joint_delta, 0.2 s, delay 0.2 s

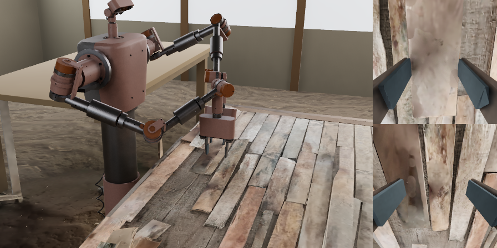R joints 160 -99 -130 -59 40 117 -44, 490 -63 127, 1 2 -100, 100 -3 1, 75. L joints -27 81 48 -104 -123 31 24, 440 127 96, 0 -26 -97, -100 0 0, 55. Camera 943 -1679 864, -32 88 -34, 94 34 0

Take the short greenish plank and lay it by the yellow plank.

R474504454419546522562498 L500500500500500500500459
